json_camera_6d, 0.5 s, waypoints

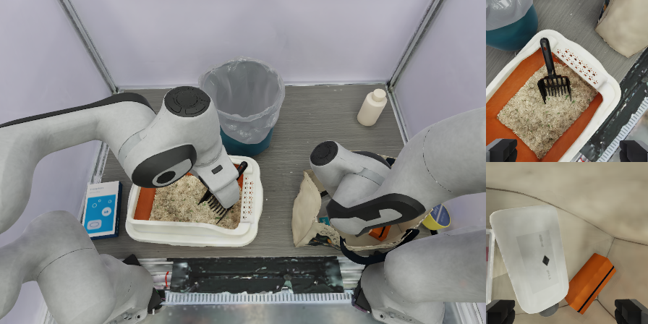R 326 122 888, 50 50 70, 84 -46 -28, 77. L -81 42 714, 2 48 88, 61 69 -39, 78. Camera 956, -3 -50 -86
{"right": {"position": [0.326, 0.122, 0.888], "rotation": [-0.184, -0.730, 0.658, 0.843, -0.461, -0.276], "gripper": 0.077}, "left": {"position": [-0.081, 0.042, 0.714], "rotation": [0.794, -0.537, 0.283, 0.607, 0.691, -0.392], "gripper": 0.078}}

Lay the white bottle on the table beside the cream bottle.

{"right": {"position": [0.324, 0.145, 0.911], "rotation": [-0.210, -0.701, 0.682, 0.859, -0.465, -0.214], "gripper": 0.078}, "left": {"position": [-0.081, 0.042, 0.714], "rotation": [0.795, -0.537, 0.283, 0.607, 0.691, -0.392], "gripper": 0.078}}
